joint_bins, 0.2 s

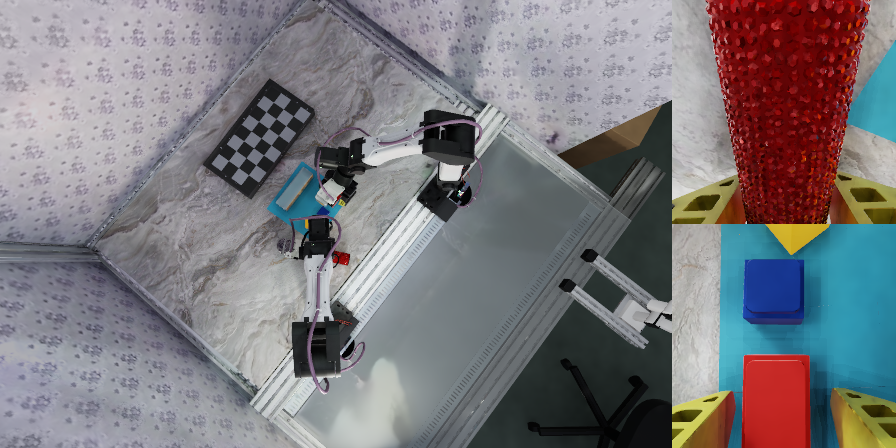R joints 35 103 54 -24 -27 -54, 246 -43 20, -4 52 -86, 100 6 -1, 51. L joints -51 91 47 -46 1 -79, 156 121 19, -1 0 -100, 50 -87 -1, 39. Camera 113 105 1087, 7 -8 -99, -78 -63 0

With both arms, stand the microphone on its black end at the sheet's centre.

127 121 133 116 127 128 142 128 127 129 126 128 128 0
